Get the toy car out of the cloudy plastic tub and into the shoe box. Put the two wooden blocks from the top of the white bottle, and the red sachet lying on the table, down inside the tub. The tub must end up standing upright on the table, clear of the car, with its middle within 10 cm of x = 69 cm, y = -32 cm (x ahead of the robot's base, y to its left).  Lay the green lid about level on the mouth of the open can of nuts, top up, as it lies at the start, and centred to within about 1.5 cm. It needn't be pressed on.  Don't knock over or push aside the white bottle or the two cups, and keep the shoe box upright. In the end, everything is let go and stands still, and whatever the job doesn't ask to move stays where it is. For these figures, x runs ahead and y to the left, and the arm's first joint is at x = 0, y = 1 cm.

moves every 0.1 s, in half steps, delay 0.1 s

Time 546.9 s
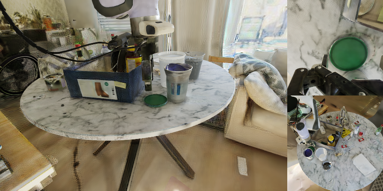C527 R503557376503600500511500599089e402426372

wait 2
R498506501
R498512501
R498530499
R499546498499500498500
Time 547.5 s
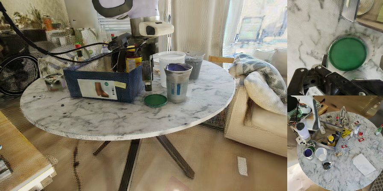C527 R503558377503600500511499599089e403427372

R499558496
R499562496
R499558496
R501538496
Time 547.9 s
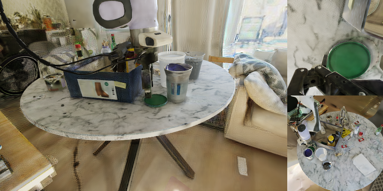C527 R503565377504600500511499599089e405430374

R505528497
R506522500
R506520502
R506516500
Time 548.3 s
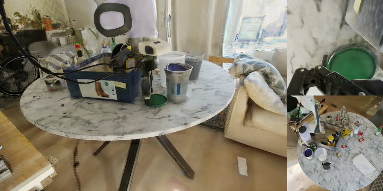C527 R502570376504600500511500599089e407433375

R506514500
R506514500
R508512500
R513510499
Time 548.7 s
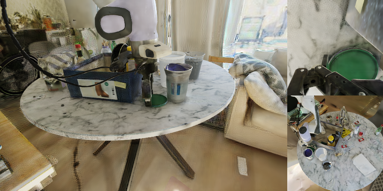C527 R503572377504600500511500599089e408434375

R515508498
R517504498
R513504499
R508502500
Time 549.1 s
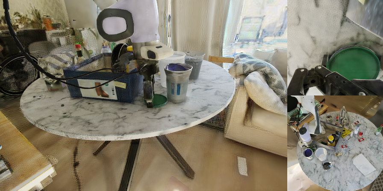C527 R504573376505600500511500599089e409435375

R504502501
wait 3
R502504501
R502506499
R501506498
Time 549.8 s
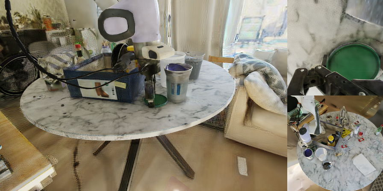C527 R505573376505600500511500599089e409436376

R499506498
R496506499
R496506499
R496506499
R496506499
R496506499
R496506499
R494502500500500506500
R494498500500500508500
R487498501500500508500
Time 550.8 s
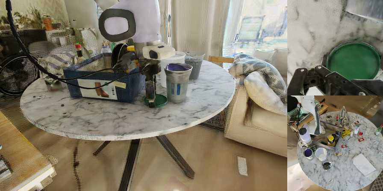C527 R506573376505600500511500599089e410436375

R483496502500498506500
R484498500
R482498499
R482502499
R482504499
R484506500
R484508500
R486508498
R486510498
R488510499
R490510499
R490510499
R490510499
R490510499
R488510499
R488510499
R488510499
R488510499
R488510499
R492504500499500502460
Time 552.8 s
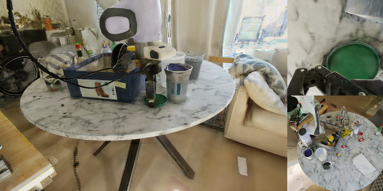C527 R505573377504600500511499599089e410436375

R496500499498500501460
R496502501498500501460
R492506500498500501460
R494504500498500501460
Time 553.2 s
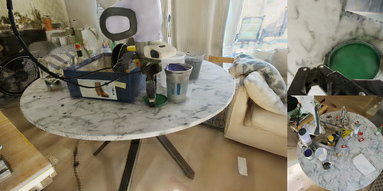C527 R506573377504600500511499599084e410436375

R494504500498500501460
R488494491
R482486481
R469456459
R456426439
R453380440
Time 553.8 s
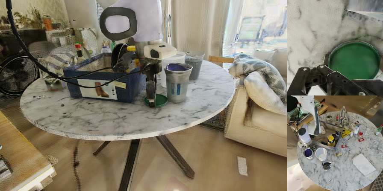C527 R506572374504600499511500599084e409435374

R451344456
R451370481
R442366493505502503490
R436366494503504505490
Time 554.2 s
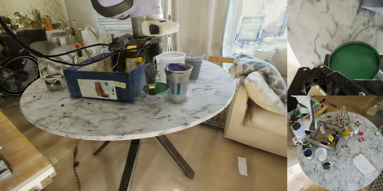C527 R506554368506600499509501600084e403425369

R417362487501506504490
R399358484503508505490
R376390491505508505490
R359424501509508506490
